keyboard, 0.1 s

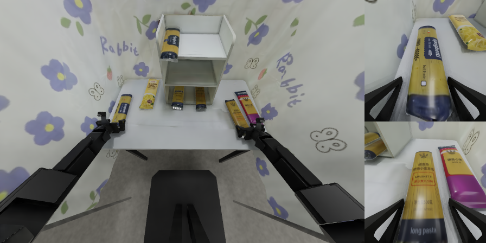R 391 561 292, -12 51 85, 99 0 15, 94. L -415 566 329, -2 50 86, 100 0 3, 95. Base. Camera 587, 1 87 50, 100 -1 0

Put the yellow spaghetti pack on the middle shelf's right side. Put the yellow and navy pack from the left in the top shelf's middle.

R> a1 r1 w4 L> a1 w5
